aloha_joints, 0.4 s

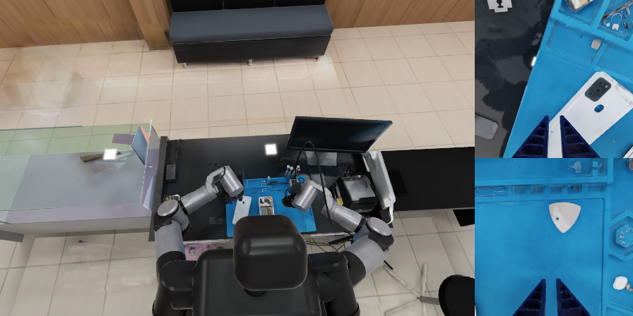R joints -34 -59 45 -112 -50 78 -37, 336 -250 39, 21 0 -98, 0 -100 0, 12. L joints -61 28 -55 -83 59 91 7, 362 58 49, 0 0 -100, 37 -93 0, 13. Camera 30 36 1225, 45 -1 -89, -5 -100 -1
[-1.057, 0.493, -0.964, -1.445, 1.022, 1.581, 0.127, 0.13, -0.601, -1.028, 0.779, -1.954, -0.879, 1.370, -0.641, 0.12]

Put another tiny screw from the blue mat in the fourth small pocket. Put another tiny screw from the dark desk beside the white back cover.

[-0.949, 0.712, -0.821, -1.417, 1.067, 1.537, 0.024, 0.13, -0.672, -0.939, 0.821, -1.814, -1.015, 1.483, -0.700, 0.13]
